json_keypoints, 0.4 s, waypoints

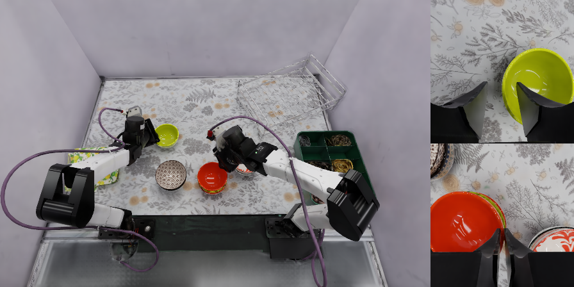R 215 -44 105, 33 56 -76, 76 -64 -14, 5. L 367 248 67, 78 4 -62, 22 -95 22, 39. Camera -127 -29 888, 48 1 -88, -1 -100 -1
{"right": {"points": [175.5, -111.2, 196.7, 205.8, -36.4, 107.0, 224.9, -52.5, 103.5]}, "left": {"points": [273.2, 243.6, 141.5, 373.5, 219.6, 73.3, 360.4, 276.0, 60.1]}}

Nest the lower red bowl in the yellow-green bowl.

{"right": {"points": [175.7, -111.1, 196.6, 207.8, -37.9, 106.6, 223.0, -50.6, 103.9]}, "left": {"points": [273.3, 243.6, 141.3, 373.2, 221.6, 72.7, 361.0, 273.9, 60.3]}}
